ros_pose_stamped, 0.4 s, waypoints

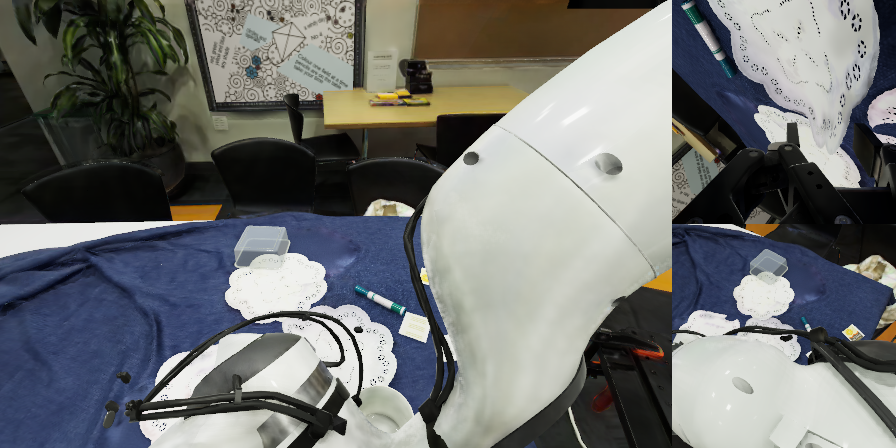R 686 66 90, 10 -78 -62, 55 56 -61, 46. Camera 507 347 588, 27 -78 -57, -95 -32 -1
pose: {position: {x: 0.6855, y: 0.0659, z: 0.0901}, orientation: {x: 0.240, y: 0.867, z: -0.402, w: 0.172}}
gripper: {position: 0.0458}

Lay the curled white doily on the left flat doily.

pose: {position: {x: 0.7021, y: 0.0682, z: 0.0864}, orientation: {x: 0.255, y: 0.857, z: -0.412, w: 0.174}}
gripper: {position: 0.0462}
